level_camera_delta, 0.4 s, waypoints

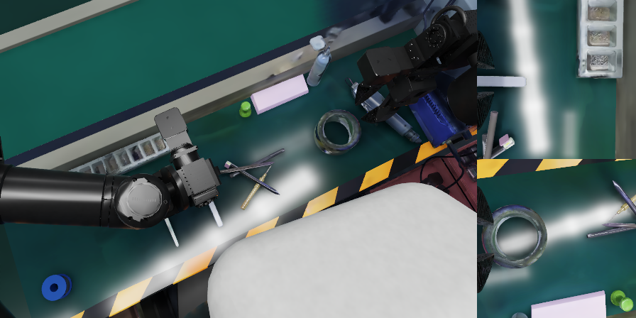R 261 694 271, -24 97 -7, -29 0 96, 29. L -89 792 138, -7 98 17, 91 0 42, 23. Camera 846, 0 97 23, 100 0 0

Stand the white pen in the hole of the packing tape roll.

R500500500500500500499 L439460459499500500501
